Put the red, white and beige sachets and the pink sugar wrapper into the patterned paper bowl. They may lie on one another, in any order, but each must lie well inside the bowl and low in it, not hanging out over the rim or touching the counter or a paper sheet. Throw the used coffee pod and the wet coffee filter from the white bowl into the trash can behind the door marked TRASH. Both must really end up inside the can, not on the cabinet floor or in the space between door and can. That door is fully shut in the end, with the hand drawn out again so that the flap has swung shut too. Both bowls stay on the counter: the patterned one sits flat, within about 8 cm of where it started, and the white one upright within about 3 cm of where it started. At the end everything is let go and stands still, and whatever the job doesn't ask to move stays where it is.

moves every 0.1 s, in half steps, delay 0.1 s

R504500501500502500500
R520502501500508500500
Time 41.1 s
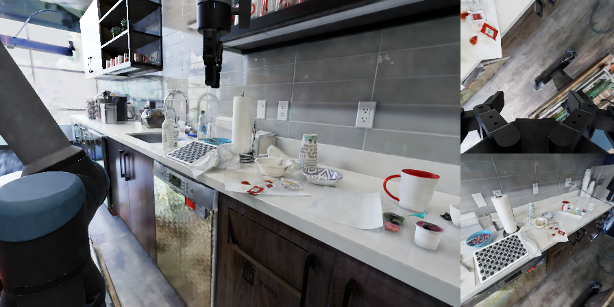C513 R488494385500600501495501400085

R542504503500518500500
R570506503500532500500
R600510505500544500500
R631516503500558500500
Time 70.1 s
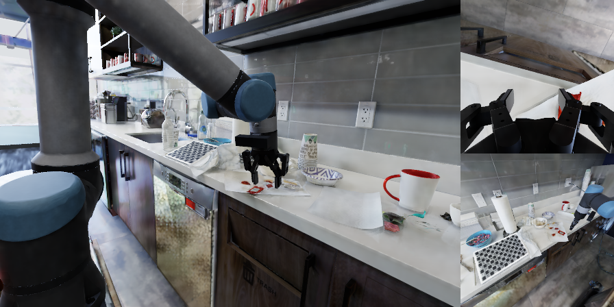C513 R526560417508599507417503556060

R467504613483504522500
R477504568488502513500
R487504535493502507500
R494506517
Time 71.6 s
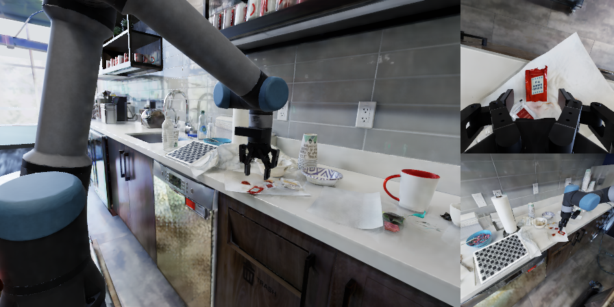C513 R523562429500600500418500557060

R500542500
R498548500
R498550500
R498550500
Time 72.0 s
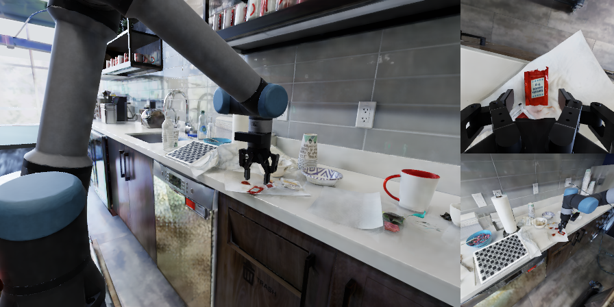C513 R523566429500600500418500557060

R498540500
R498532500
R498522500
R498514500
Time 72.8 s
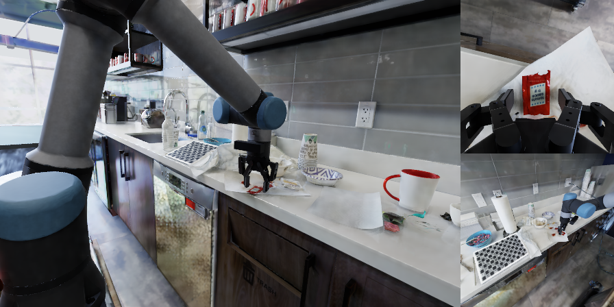C513 R523571429500600500418500557048

R500500500500500500460
R500500500500500500464
R500500500500500500464
R500500500500500500464
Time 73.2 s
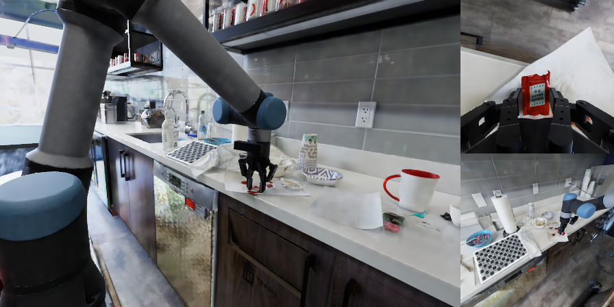C513 R523571429500600500418500557036

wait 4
R498472500
R498444500
R515398506
R532360514
R532376514
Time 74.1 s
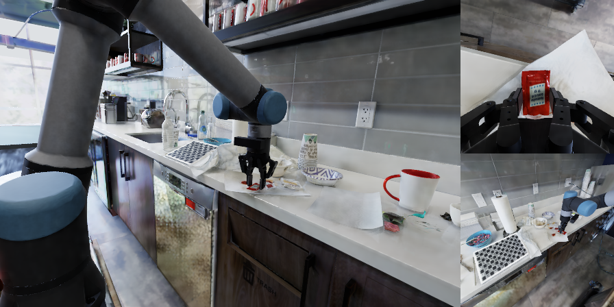C513 R523565429499600500417500556036

R527406512
R517440506
R510464503
R506478501
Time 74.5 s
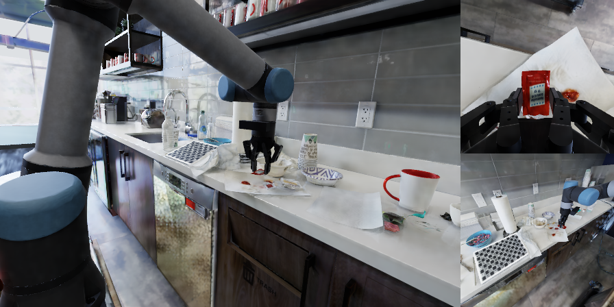C513 R526555430499600500417500556036

R506484501
R504488501
R504492501
R502496500
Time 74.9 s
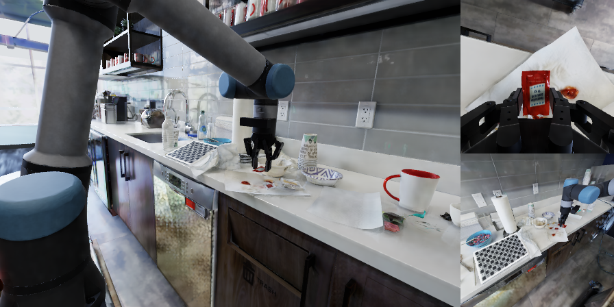C513 R526553431500600500417500556036

hold
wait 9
R506500503
R527498512
R557494528
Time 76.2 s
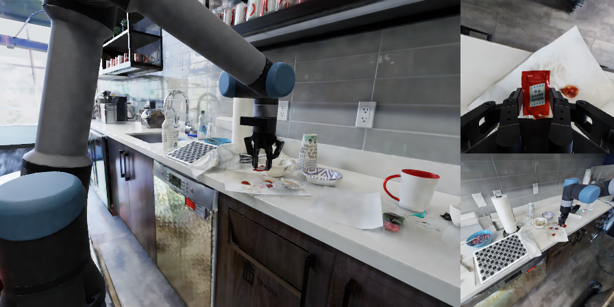C513 R527553431500600500418500557036

R595490545
R629488561
R660490573
R681496580
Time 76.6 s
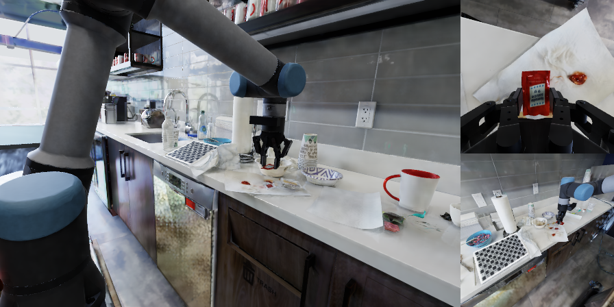C513 R539552436500600500418500557036

R695506584
R699516582
R695526580
R684534572
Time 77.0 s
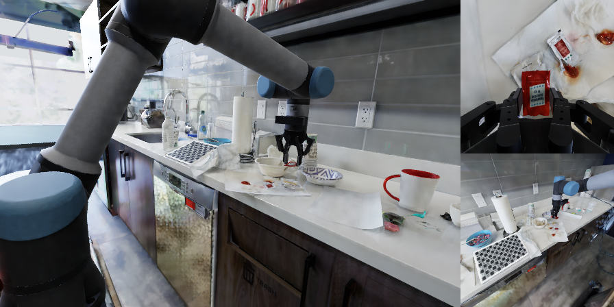C513 R562553447500600500418500557036

R665540562
R643542551
R614538539
R583530527
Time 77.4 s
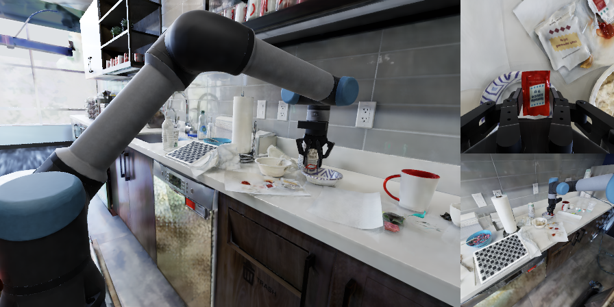C513 R581557454500600500418500557036

R554520517
R531512508
R518506504
R508504501
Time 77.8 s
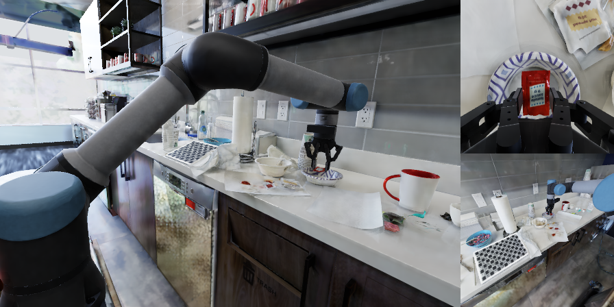C513 R587559456500600500418500557036

R504502501
hold
hold
hold
hold
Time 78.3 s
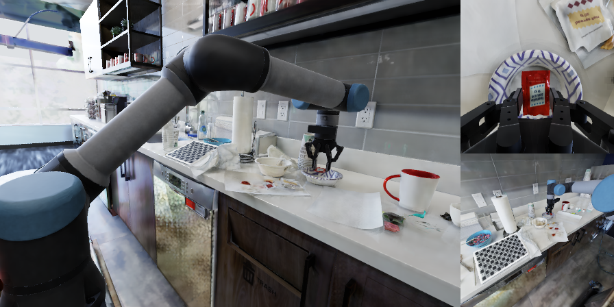C513 R588560456500600500418500557036

hold
R507502509
R516506518
R516506520
R512516518
R506528513
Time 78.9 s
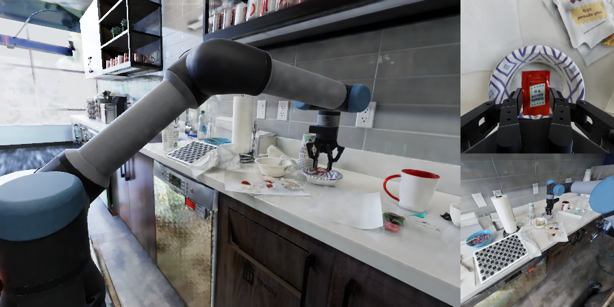C513 R589560458500600500418500557036

R503536508
R501544506
R499548504
R498550504
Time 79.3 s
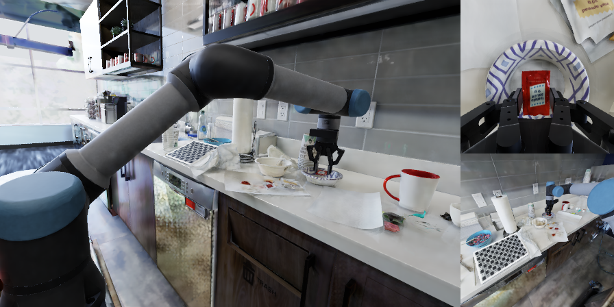C513 R590564458500600500418500557036

R496542503
R496532501
R496520501
R496512501500500500514
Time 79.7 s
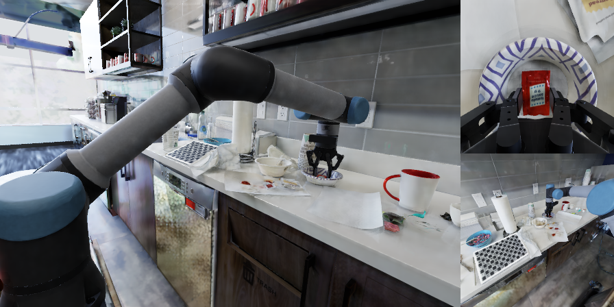C513 R590569458500600500418500557036

R496508501500500500514
R496506501500500500514
R496504501500500500514
R498502502500500500512
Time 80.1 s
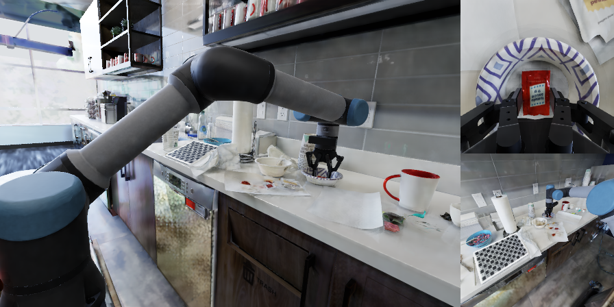C513 R590570458500600500417500557050

hold
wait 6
R500470500
R500444500
R481406493500500500495
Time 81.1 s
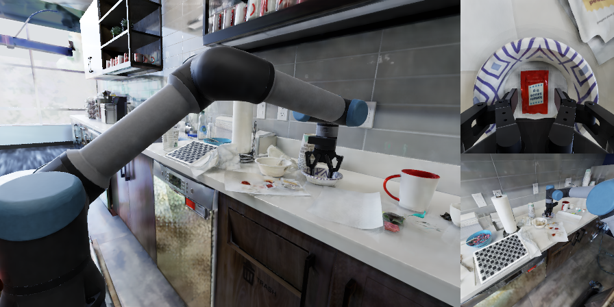C513 R590569459500600500417500557050

R460374485500500500495
R462392485500500500495
R469420488
R479452493
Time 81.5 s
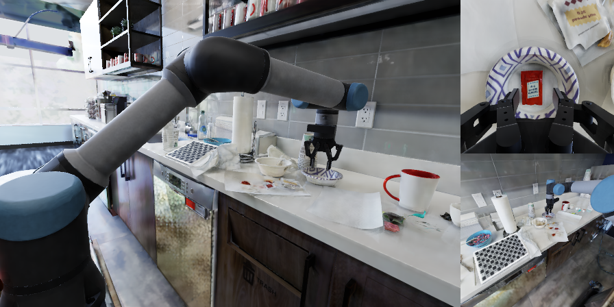C513 R586556457500600500417500557045

R488474496
R492486497
R496494499
hold
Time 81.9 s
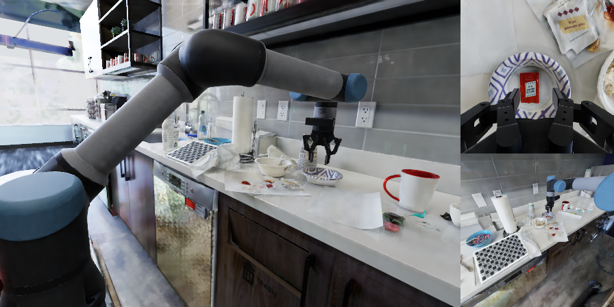C513 R585553457500600500417500557045

hold
R502504500
R502504500
R502504500
R502504500
R502504500
R502504500
R502504500
R502504500
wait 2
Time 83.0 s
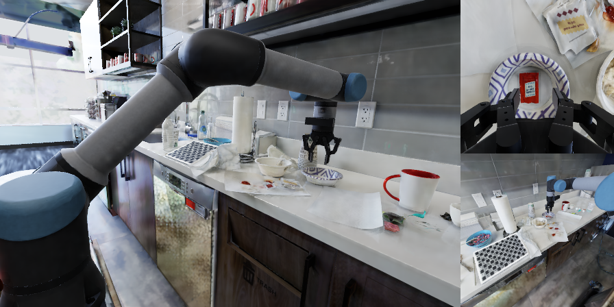C513 R584553457500600500417500557045

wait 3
R494498497
R479498493500490500500
R457500486500480500500
R428500479500466500500
